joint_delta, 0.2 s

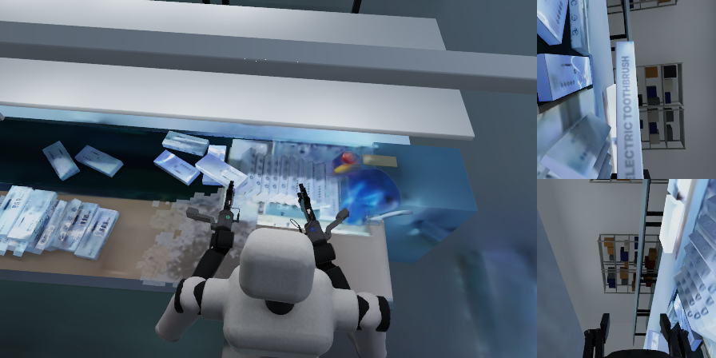R joints -13 17 -23 -121 97 -11 -13, 467 -61 255, 94 35 0, 0 1 -100, 60. L joints 10 23 16 -112 -103 -22 14, 511 219 177, 99 0 -15, 15 -6 99, 29. Camera -182 27 1341, 54 3 -84, 8 -100 2

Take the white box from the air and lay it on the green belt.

R500500500500500500500501 L498523463517471519506471
